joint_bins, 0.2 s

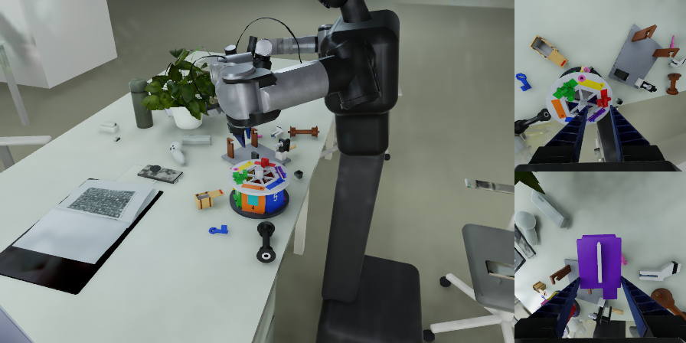R joints -41 -61 29 -78 -82 75 -47, 426 -310 128, 18 27 -95, -48 -82 -32, 77. L joints -74 58 -63 -111 89 78 24, 324 79 212, -1 -23 -97, -7 -97 23, 44. Camera -52 1177 834, 25 -80 -54, -96 -29 0

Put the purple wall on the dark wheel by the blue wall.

126 129 120 117 110 139 163 156 120 125 131 112 115 124 148 109
